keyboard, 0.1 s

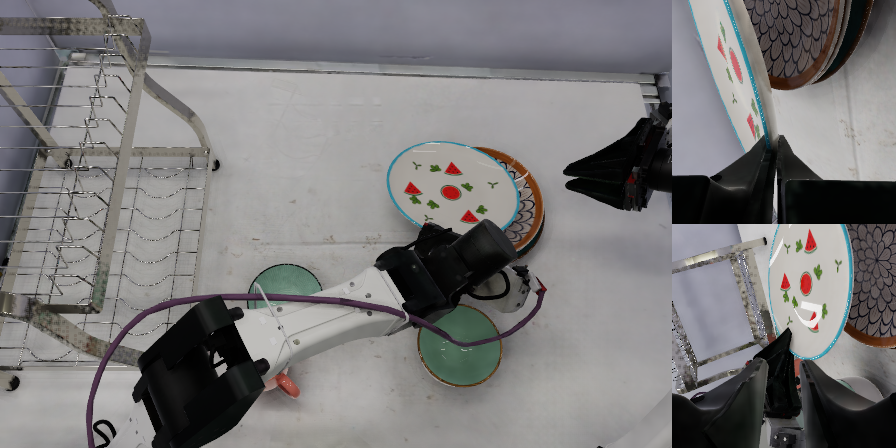R 344 712 421, -76 45 47, 37 90 -25, 26. L 155 785 367, 34 68 66, -23 73 -64, 4. Camera 908, 1 90 43, 100 -1 0

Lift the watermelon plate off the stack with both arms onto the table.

R> d1 r1 s1 L> a5 f7 s2 k1 j1 x4
